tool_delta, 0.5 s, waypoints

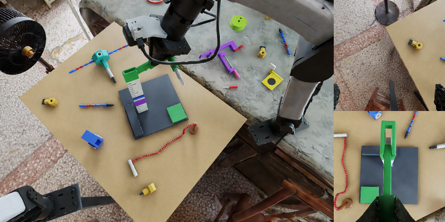R -39 429 307, -46 87 -18, -38 0 93, 14. L -520 401 198, -15 89 43, 94 -1 33, 94. Camera 709, -2 93 37, 100 2 0

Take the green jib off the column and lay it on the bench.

R457539470500500501494 L500500500
